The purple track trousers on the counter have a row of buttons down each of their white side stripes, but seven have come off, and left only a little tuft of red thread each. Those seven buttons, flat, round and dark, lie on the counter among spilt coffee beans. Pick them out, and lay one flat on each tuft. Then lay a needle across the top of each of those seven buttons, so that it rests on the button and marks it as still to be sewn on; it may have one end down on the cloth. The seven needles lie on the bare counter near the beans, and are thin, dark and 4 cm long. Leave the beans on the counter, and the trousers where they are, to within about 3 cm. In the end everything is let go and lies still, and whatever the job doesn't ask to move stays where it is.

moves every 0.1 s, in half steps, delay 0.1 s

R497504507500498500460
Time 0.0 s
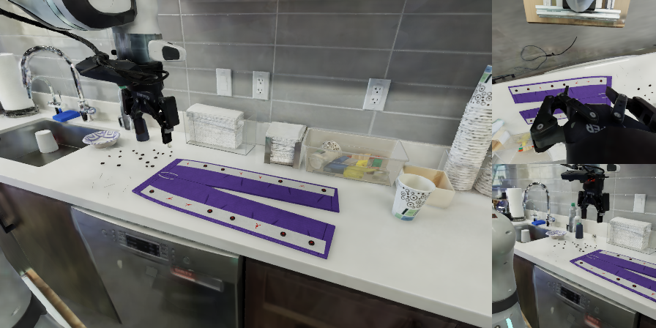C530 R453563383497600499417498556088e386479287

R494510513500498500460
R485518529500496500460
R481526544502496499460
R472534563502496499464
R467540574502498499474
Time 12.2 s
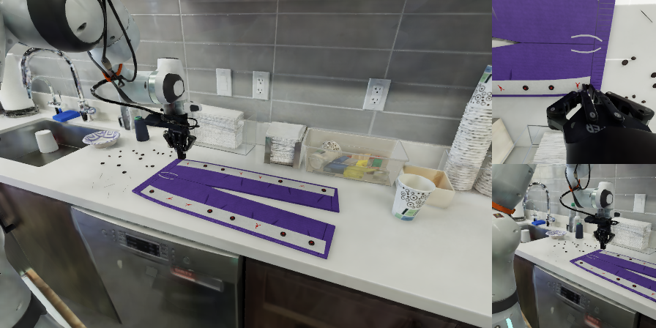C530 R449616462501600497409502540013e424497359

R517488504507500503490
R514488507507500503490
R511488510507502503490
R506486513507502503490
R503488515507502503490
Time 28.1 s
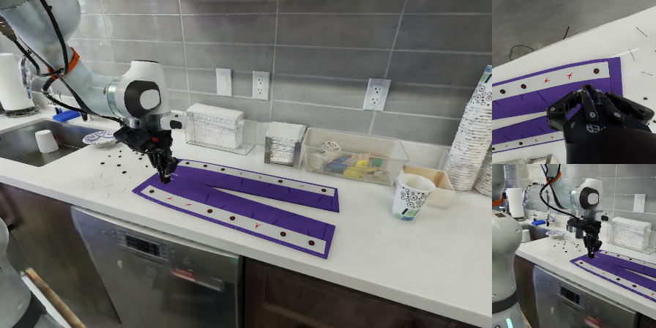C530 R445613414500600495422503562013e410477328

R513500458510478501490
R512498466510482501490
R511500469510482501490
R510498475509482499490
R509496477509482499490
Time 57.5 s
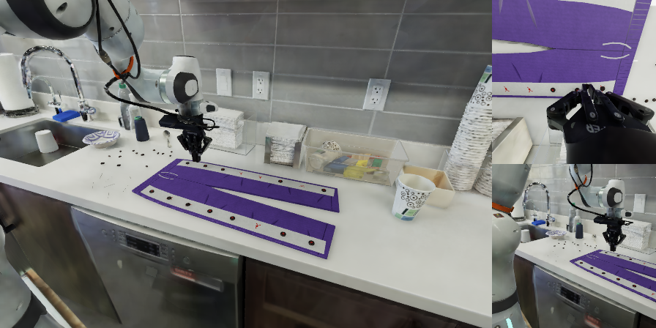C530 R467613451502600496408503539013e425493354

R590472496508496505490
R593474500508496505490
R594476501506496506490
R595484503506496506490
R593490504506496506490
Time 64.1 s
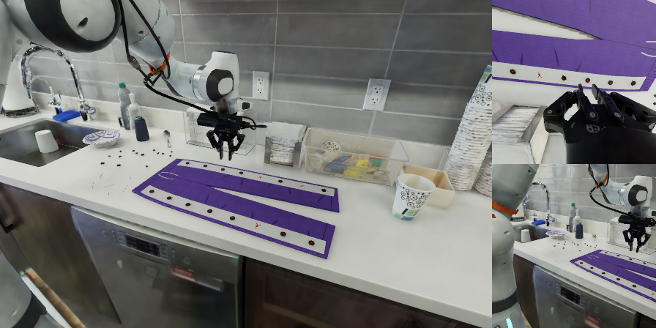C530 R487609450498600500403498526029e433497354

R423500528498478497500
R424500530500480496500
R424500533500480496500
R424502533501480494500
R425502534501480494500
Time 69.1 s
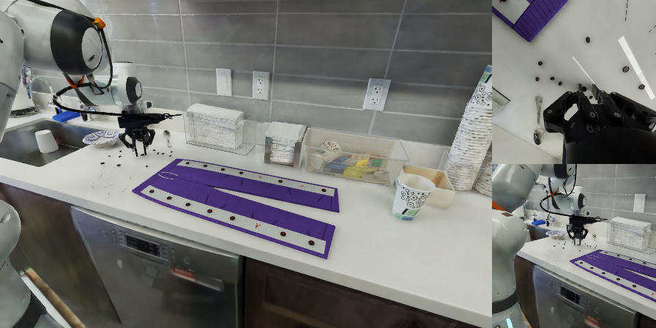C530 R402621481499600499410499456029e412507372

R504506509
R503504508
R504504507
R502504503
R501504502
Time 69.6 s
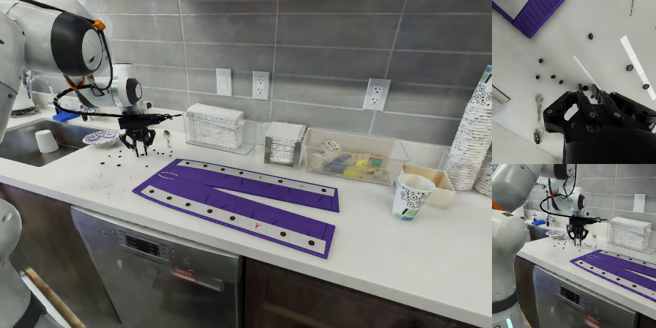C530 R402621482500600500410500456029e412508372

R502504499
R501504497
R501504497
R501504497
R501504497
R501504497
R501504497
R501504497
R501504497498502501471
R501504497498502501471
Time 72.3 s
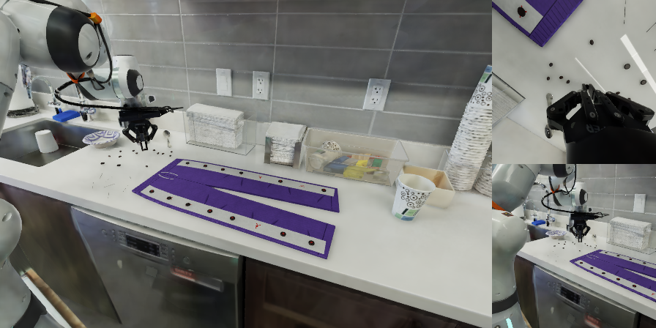C530 R408613482502600499407502462013e413505370

R573456451500518504490
R576464444502518506490
R577470443502518506490
R576472444503516505490
R574472445505514504490
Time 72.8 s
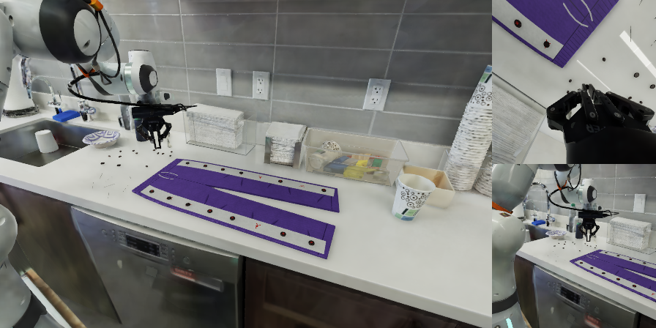C530 R425611476502600497404501474013e417501366

R572472449505514504490
R573474451508514505490
R572474453508514505490
R575476454509512503490
R574476457509512503490
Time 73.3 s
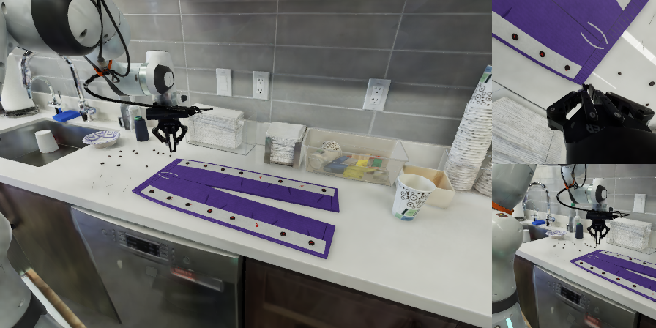C530 R442611468502600496401502485013e421498362

R574478457510510505490
R573478458510510505490
R574478457510510505490
R574478457509510503490
R574476459509510503490
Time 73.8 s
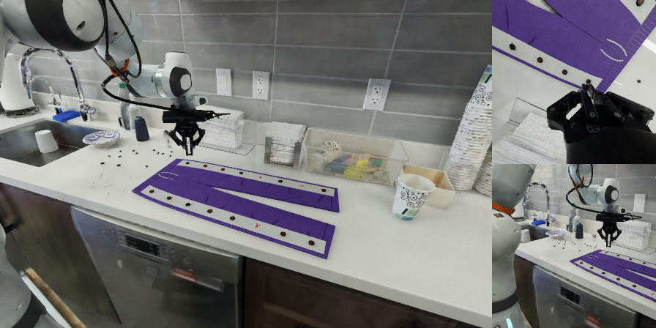C530 R461611460502600496400502497013e426497358

R572476461509510503490
R573478462509510503490
R573478462509510503490
R574478464509510503490
R575478466509510503490
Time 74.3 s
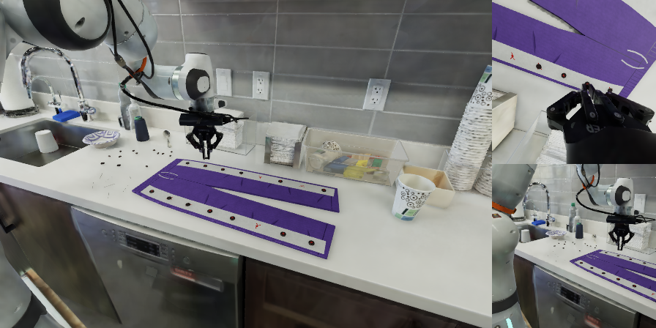C530 R476611453502600495400502506013e429496356

R575476468509510503490
R577476472509510503490
R578476473511510502490
R580478477509510503490
R580482477509510503490
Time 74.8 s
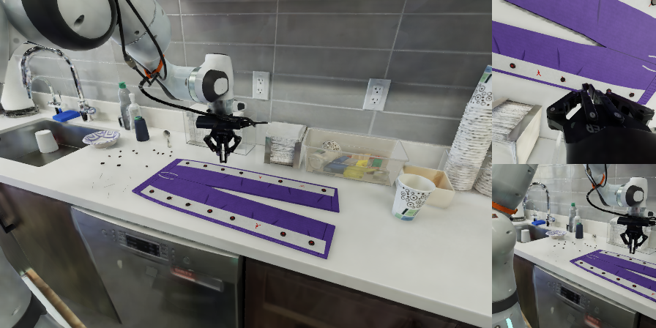C530 R492610445502600495401503517013e434497354

R582486480510510505490
R581494481509510506490
R579498482508510505490
R573506484508510505490
R563510488508510505490
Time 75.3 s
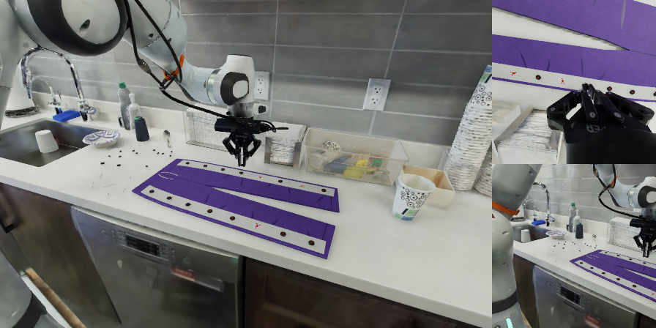C530 R508611438502600497404503527013e438499353

R543506496508506505490
R537506502508506505490
R532504505508506505490
R529502505508506505490
R527502504508508505490
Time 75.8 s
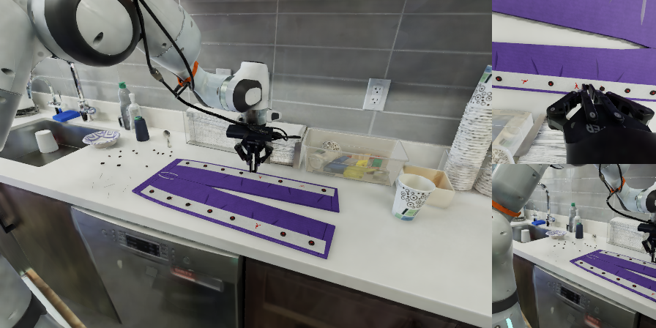C530 R516615435502600496405503532013e442502354

R522502505508508505490
R519500507507508503490
R513496509507508503490
R511496510507508503490
R509496511508510502490
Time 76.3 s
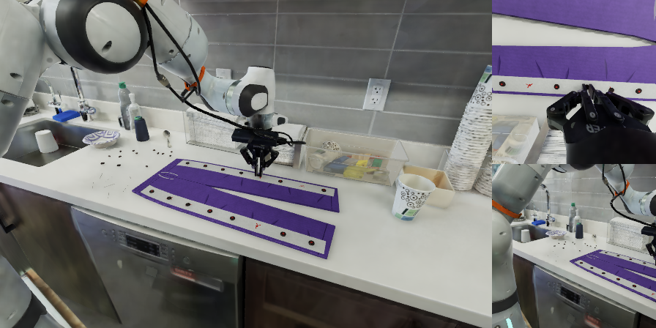C530 R520617434501600496407503536013e444505355

R507494510509508503490
R505494511509508503490
R506494513508508502490
R504494514508506502490
R503494515508504502490
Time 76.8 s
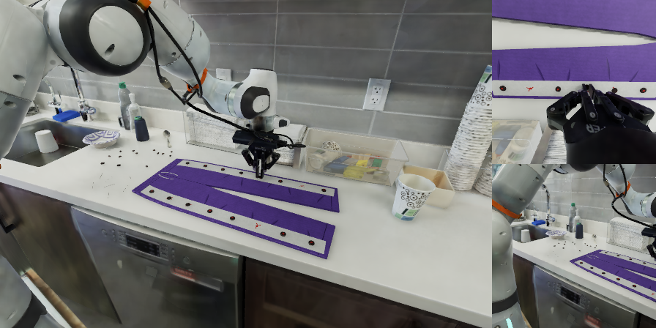C530 R521619433501600496408502540013e445506355

R503492515508502502490
R503488515508502502490
R503486515508502502490
R503486515508502502490
R501486513508502502490
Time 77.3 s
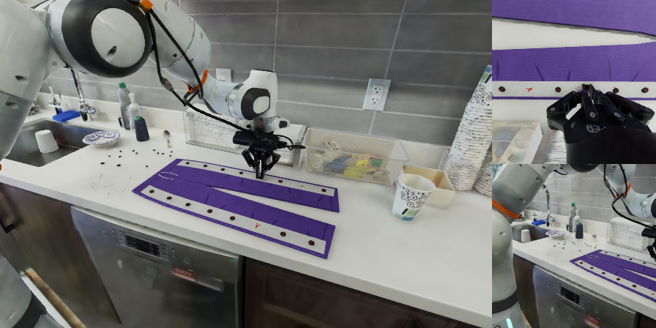C530 R521619434500600496408502540013e445506355

R500488512508502502490
R500492507506500501490
R499494506
R495496503
R495496503
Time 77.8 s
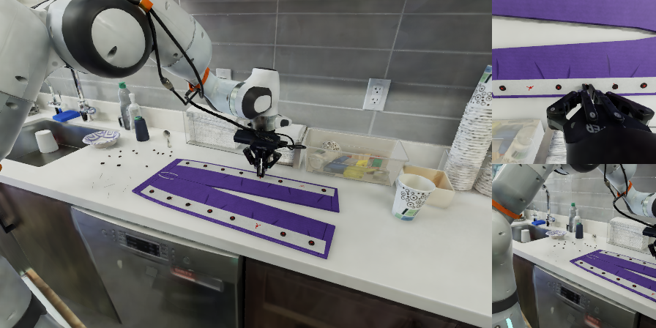C530 R522618435500600499409500542013e446506355

R496498500
R496498498
R498498497
R498498494
R498498494
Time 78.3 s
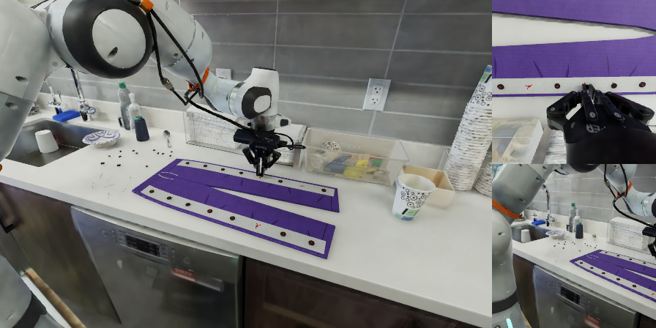C530 R522618436500600499409500541013e446506355

R497498495
R497500495
R495500496
R496500498
hold
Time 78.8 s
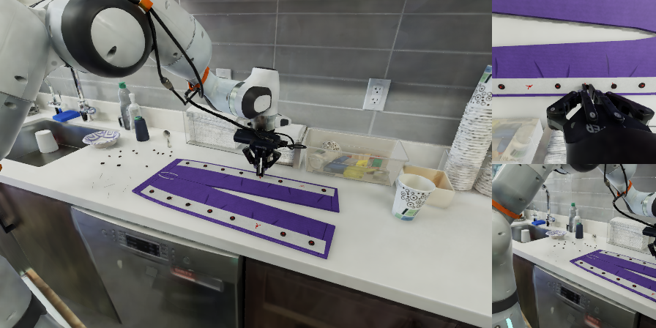C530 R521618435500600499409500541013e446506354

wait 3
R502504503
R505508504
R505510504
R505512504
R505512504
R505512504
R505512504500500500516
R505510504500500500516
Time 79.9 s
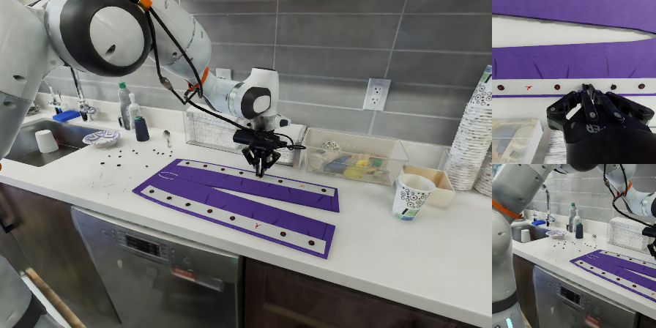C530 R521618435500600499409500541013e446506354

R506510506500500500516
R506508506500500500508
R506506506
R506502506
R506500506
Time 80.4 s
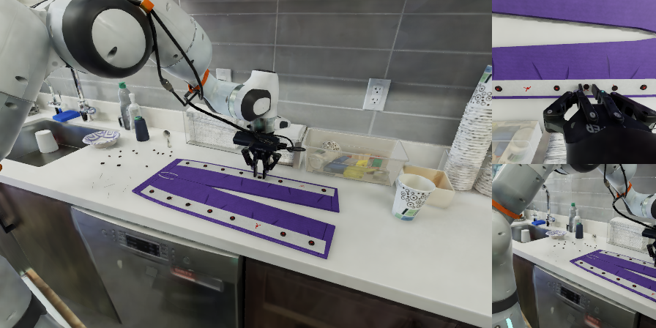C530 R521620435500600499409500541029e446506355

R505498504
hold
hold
hold
R498486497
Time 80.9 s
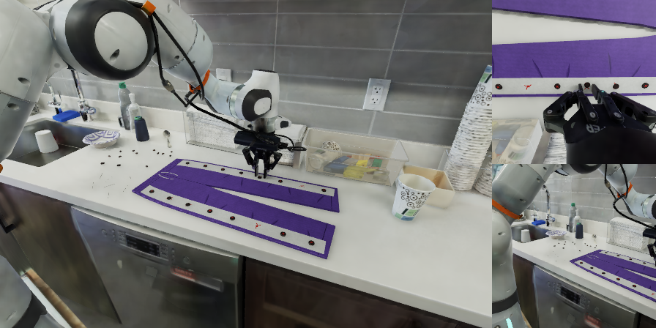C530 R522619436500600500409500541029e446507355

R498474497
R490458499
R481446496
R460444497498498501500
R444444498
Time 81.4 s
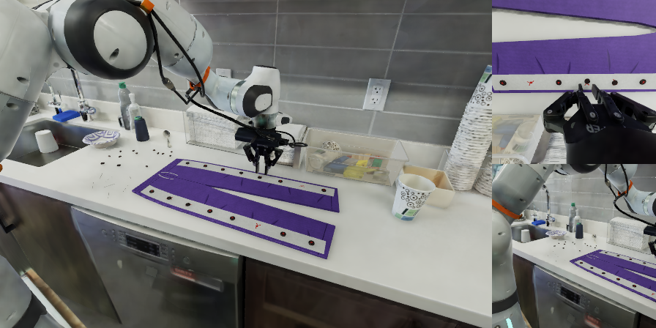C530 R522615437501600501409500540029e445505355

R421454499497496502500
R402464496
R389474493
R383478492496502500500
R380482492
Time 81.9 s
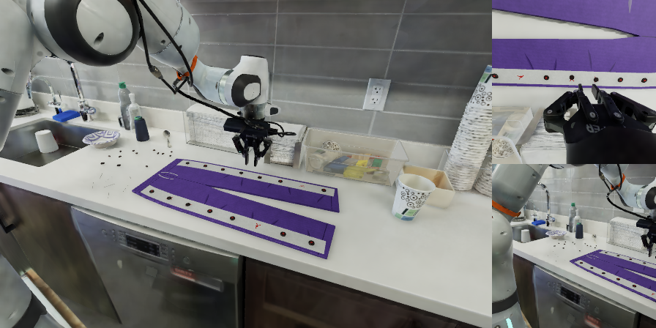C530 R510610442499600501407499536029e440501353

R383484492497502499500
R386486493
R389488491
R390490492500502496500
R392492491498502494500
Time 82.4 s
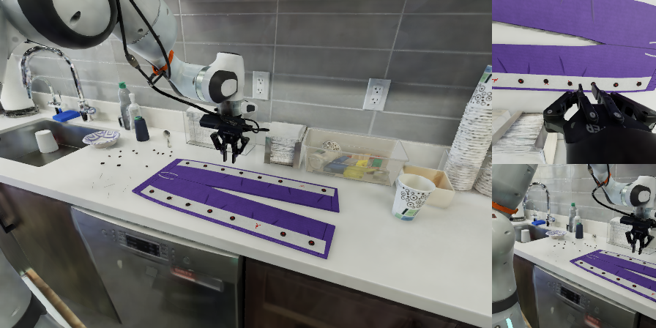C530 R490609445497600500406497534029e433495352

R392492491498502494500
R395492492498502494500
R396492491498502494500
R399490491500502493500
R401492490499502491500
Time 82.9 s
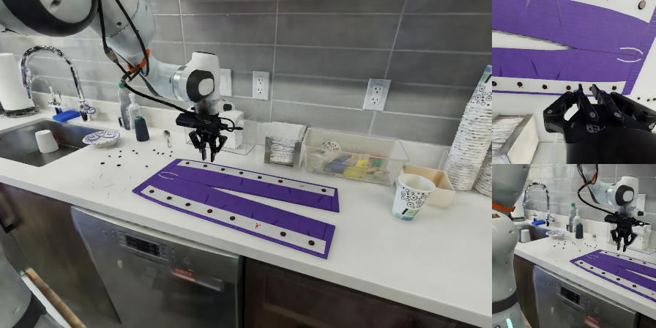C530 R471609449496600500405496532029e426492351

R401492490499502491500
R401492490499502491500
R402492492500502493500
R405492493500502493500
R405492493499502491500
